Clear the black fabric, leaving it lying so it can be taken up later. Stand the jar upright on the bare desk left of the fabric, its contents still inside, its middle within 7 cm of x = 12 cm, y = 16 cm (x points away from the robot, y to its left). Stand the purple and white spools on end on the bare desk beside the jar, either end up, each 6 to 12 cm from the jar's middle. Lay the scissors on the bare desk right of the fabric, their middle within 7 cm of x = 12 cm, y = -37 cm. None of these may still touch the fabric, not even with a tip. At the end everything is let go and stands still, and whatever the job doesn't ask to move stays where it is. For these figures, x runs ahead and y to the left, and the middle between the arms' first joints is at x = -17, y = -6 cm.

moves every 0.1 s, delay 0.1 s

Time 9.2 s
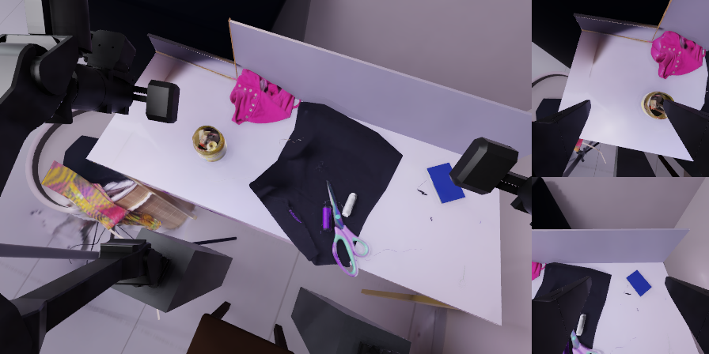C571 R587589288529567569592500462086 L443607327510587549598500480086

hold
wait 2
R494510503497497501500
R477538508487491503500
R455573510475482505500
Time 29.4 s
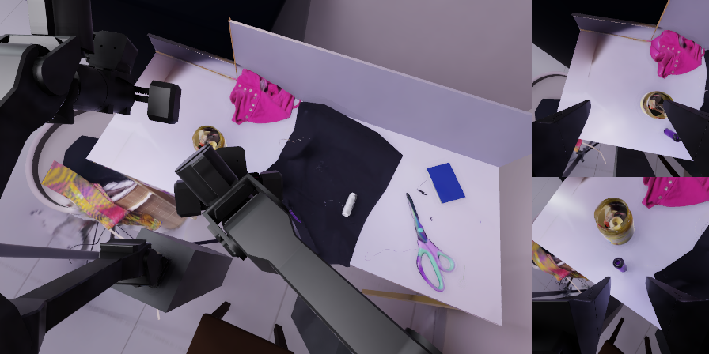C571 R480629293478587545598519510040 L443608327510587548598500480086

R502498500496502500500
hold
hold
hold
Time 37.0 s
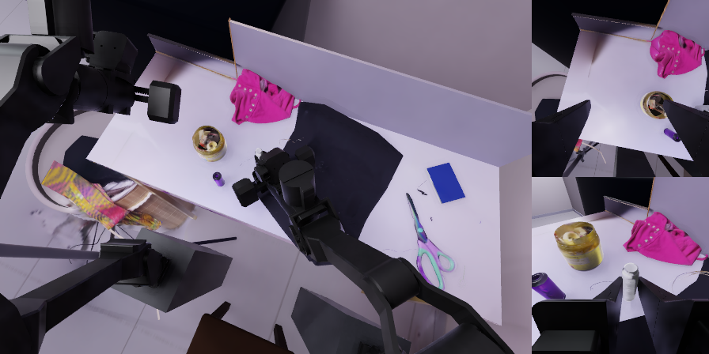C571 R490645314453541578586501551014 L443608327510587548598500480086

R487505501
R498500501
hold
hold
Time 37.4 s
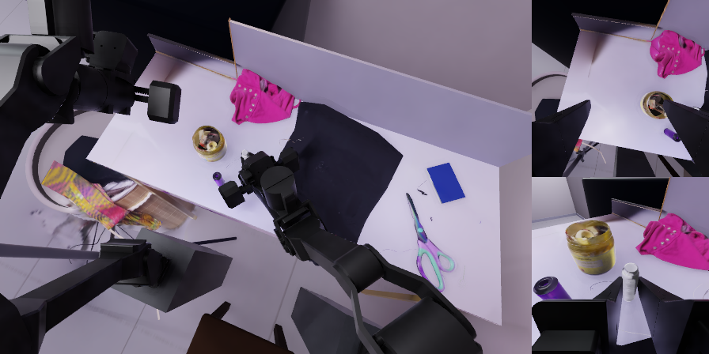C571 R487646314452539579586500552014 L443608327510587548598500480086

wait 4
R500502500
R500504500
R500503500
R500503500
R500504500
R500504500
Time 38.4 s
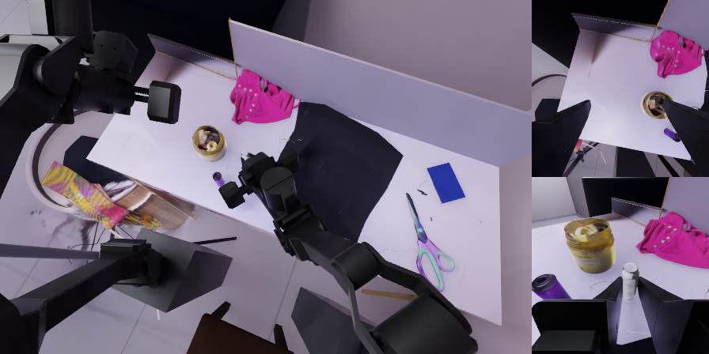C571 R487647314452539579586500552014 L443608327510587548598500480086

R500504500
R500504500
R500505500
R500504500
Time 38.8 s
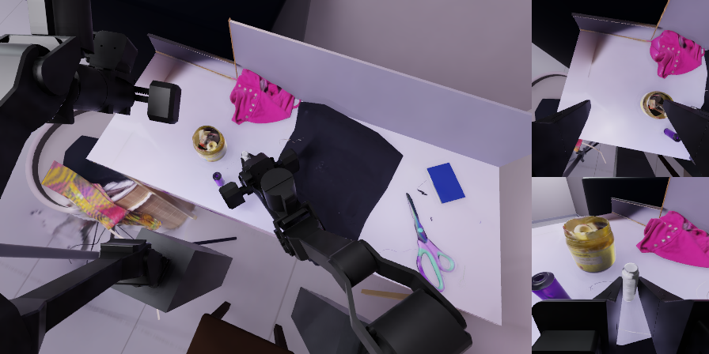C571 R487648315452538579586500552014 L443608327510587548598500480086

R500500500
hold
hold
R500502500
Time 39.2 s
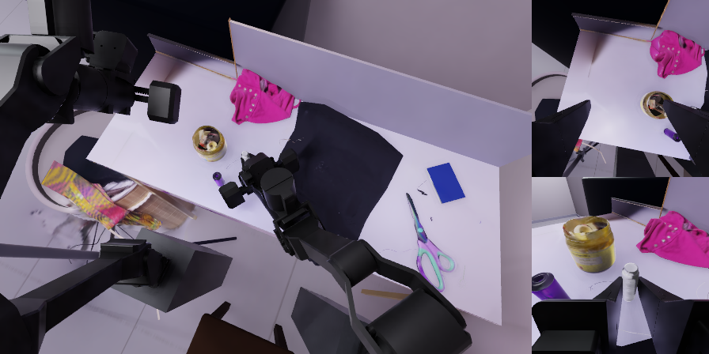C571 R487648315452539579586500552014 L443608327510587548598500480086

R500502500
R500501499500500500527
R500501500500500500527
R501502500500500499522
hold
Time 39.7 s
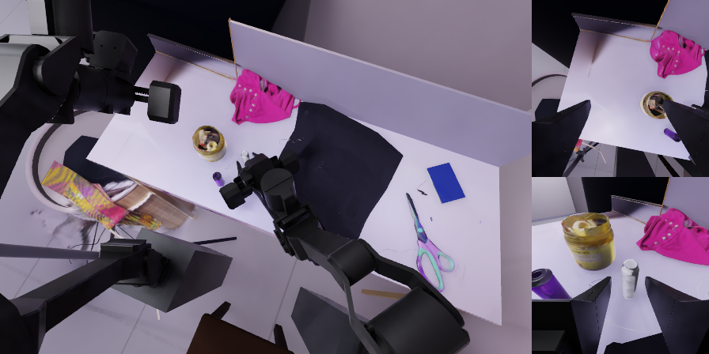C571 R487649314452540579586500552040 L443608327510587548598500480086

R502492495
R505487490
R509482484
R512479482
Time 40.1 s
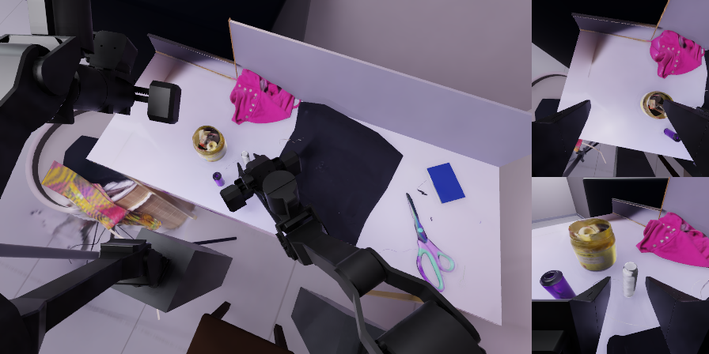C571 R490643310452539579585500552040 L443608327510587548598500480086

R512473481
R511468481
R512466480500500500540
R512465481500500500540
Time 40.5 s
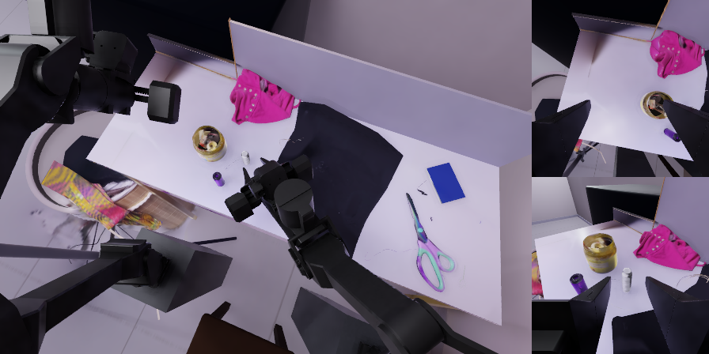C571 R494632303452539579585500552054 L443608327510587548598500480086

R512465481500500500532
R512465481500500500510
R507481488
R502493496
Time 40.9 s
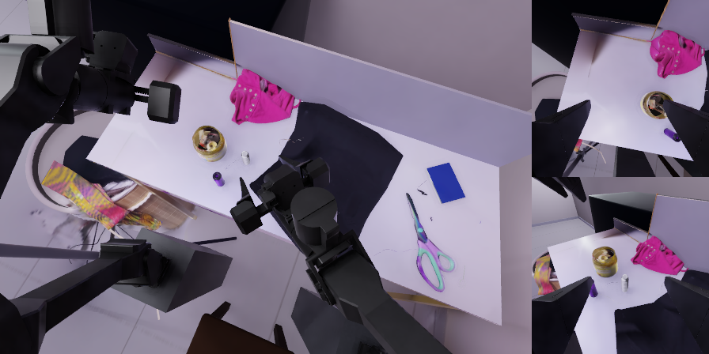C571 R498620297452539579586500552085 L443608327510587548598500480086

hold
hold
hold
hold
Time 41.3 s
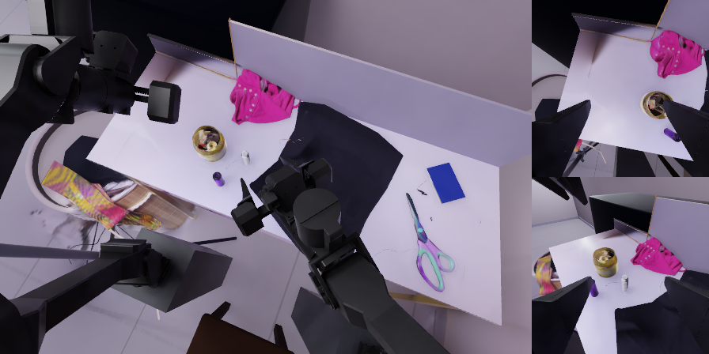C571 R498620297452539579585500552085 L443608327510587548598500480086

hold
hold
hold
hold
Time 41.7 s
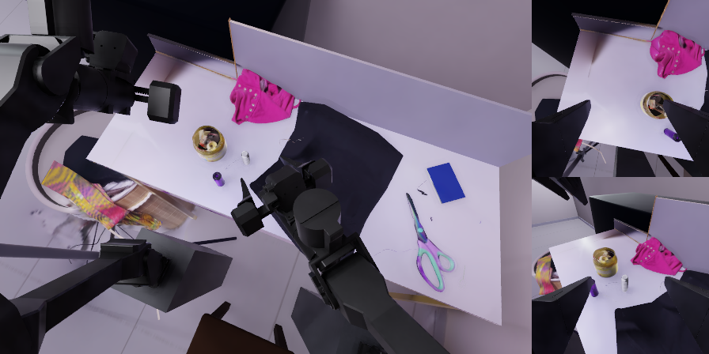C571 R498620297452539579585500552085 L443608327510587548598500480086

hold
hold
hold
hold
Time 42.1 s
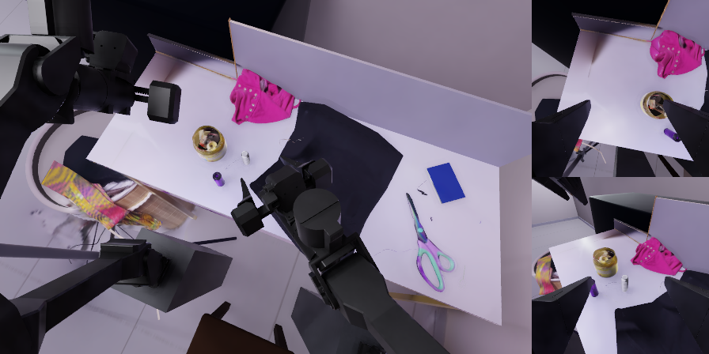C571 R498620297452539579585500552085 L443608327510587548598500480086

done
